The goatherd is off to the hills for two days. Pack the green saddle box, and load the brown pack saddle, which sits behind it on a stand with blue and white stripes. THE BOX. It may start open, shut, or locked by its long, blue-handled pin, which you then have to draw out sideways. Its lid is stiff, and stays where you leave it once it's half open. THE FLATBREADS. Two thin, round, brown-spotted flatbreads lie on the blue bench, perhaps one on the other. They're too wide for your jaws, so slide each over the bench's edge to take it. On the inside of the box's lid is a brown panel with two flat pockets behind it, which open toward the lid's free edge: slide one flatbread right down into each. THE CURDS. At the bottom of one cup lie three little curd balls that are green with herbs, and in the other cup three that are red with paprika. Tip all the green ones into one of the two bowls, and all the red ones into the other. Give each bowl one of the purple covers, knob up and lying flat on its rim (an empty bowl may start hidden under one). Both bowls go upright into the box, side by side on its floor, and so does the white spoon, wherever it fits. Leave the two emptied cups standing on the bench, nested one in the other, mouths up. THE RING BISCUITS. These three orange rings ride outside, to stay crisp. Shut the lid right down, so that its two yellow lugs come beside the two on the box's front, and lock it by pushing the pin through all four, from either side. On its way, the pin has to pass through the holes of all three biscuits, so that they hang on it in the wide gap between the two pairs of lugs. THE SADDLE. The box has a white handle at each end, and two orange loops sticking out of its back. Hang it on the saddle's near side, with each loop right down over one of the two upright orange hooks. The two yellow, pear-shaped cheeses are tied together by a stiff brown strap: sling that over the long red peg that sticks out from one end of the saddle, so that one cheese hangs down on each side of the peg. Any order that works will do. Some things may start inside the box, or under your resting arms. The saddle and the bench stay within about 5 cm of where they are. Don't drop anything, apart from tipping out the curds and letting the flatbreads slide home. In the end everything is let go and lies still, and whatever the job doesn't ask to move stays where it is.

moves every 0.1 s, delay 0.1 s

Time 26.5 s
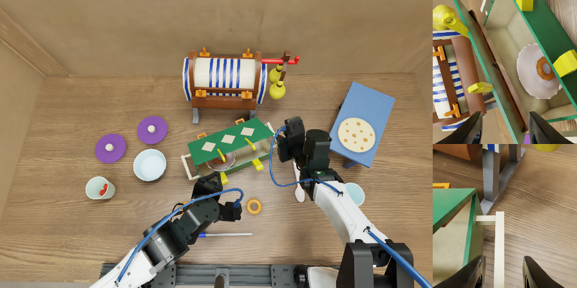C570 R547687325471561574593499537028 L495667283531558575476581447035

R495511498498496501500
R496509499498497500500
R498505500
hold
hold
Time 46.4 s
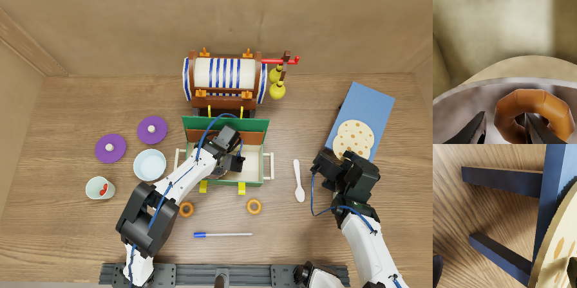C570 R597691301535567565530426560092 L490713307493598521483520403029

R497485505504500500500
R496488504504500501500
R496488504504500501500
R496488504504500501500
R496488504504500500500
R497490504
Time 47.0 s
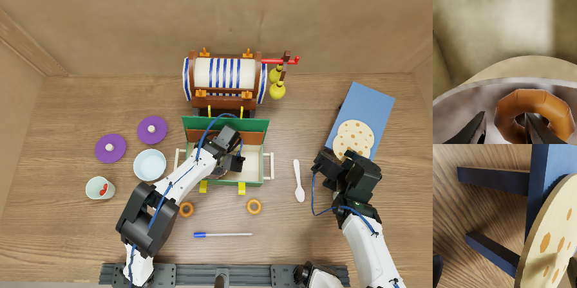C570 R597689302535566567530425559092 L490713307493598521483520403029

R498494502
R499498501
hold
hold
hold
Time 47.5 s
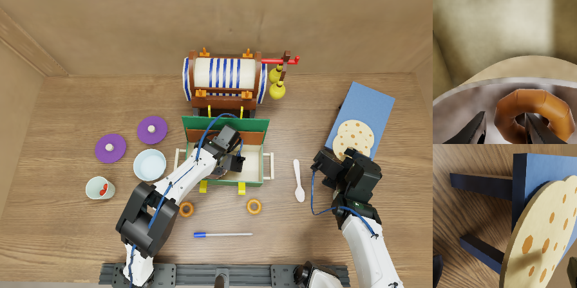C570 R596687303535564568530423557092 L490713307493598521483520403029

hold
R498505496503499498489 L500500500500500500471
R495510492507499495489 L500500500500500500471
R494516489509499493481 L500500500500500500484
R495523486508499492486 L500500500500500500484
R499519489509499491481 L500500500500500500484
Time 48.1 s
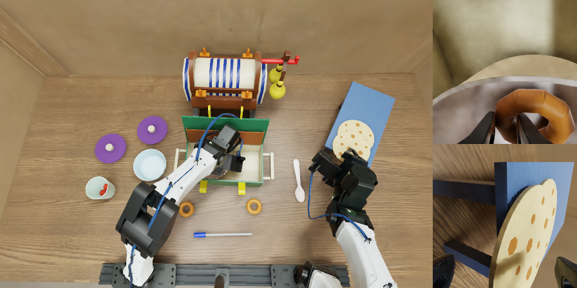C570 R596684304538550578525413544071 L490713307493597521483520404017

R500518490509500490487
R500521490507500491481
R499522490507500491487
R501517491503500493468
R501516491498500496473
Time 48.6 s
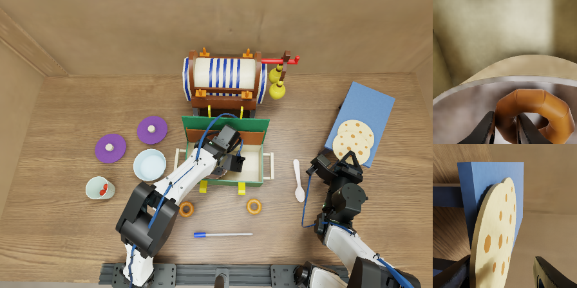C570 R596681305543521588512402517036 L490713307493597521483520404017

R502508493497500497488
R502505494498501497500
R502504495499501497500
R504502495
R504503495499501498500
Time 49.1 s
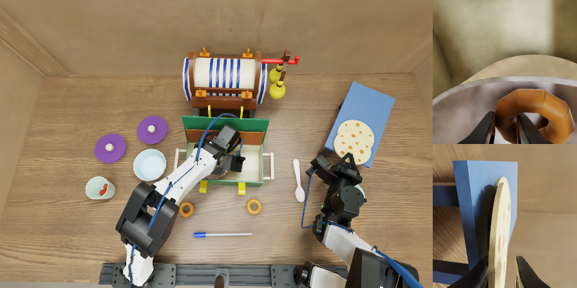C570 R597680305544517588510401514017 L490713307493597521483520404017

R504502496499501498500
R503501496
R503502496
R503502496
R503502496499500498484
R503502496499500498484
R502502496
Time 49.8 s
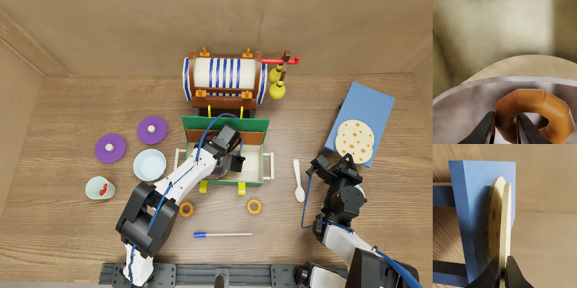C570 R597679305544516588509401513003 L490713307493597521483520404017

R501503497
R500503497
R500504497
R499505498
R498503499
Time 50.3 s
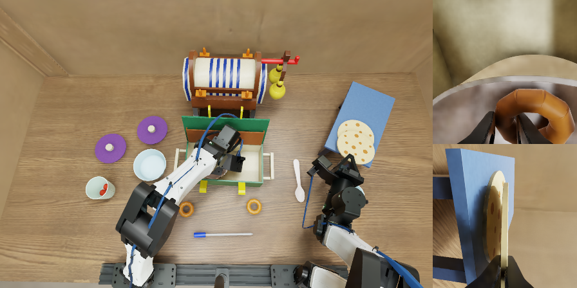C570 R598679304545515588508401513003 L490713307493597521483520404017

R499502500
R499502500
hold
hold
hold
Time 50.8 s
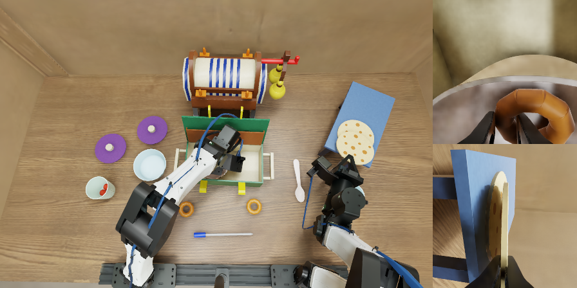C570 R598680304545516588508401514003 L490713307493597521483520404017

hold
L498495501501500499490
L496490502502500499490
L493490502
L490489502
L486489502
L482489501
L481490499
L482490499
L484490499
